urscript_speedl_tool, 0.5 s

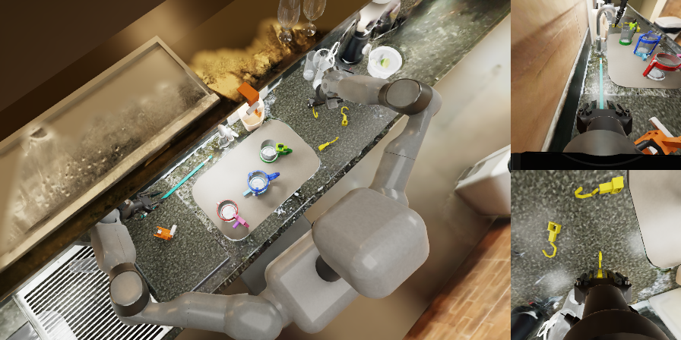R 276 1255 702, -8 97 22, -95 0 -32, 34. L -400 1231 256, 46 76 46, 70 0 -71, 35. Camera 1272, 0 96 29, 100 0 0

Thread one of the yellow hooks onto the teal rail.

speedl(in_tool([-0.002, 0.002, 0.000, 0.00, 0.00, 0.00]), a=5) # right
rq_move(155) # right
speedl(in_tool([-0.001, 0.001, 0.027, 0.00, 0.00, 0.00]), a=5) # left
rq_move(158) # left
